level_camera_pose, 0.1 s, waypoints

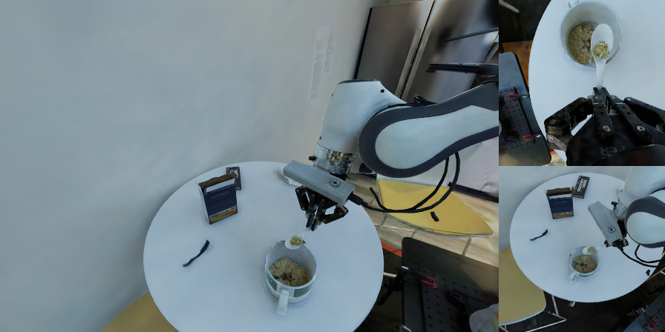R 149 410 357, -15 98 -13, -69 -1 72, 10. Camera 532, -2 53 84, 100 3 0
R537603339485598487431499572010

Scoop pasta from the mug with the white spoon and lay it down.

R550608352485598486430500571000
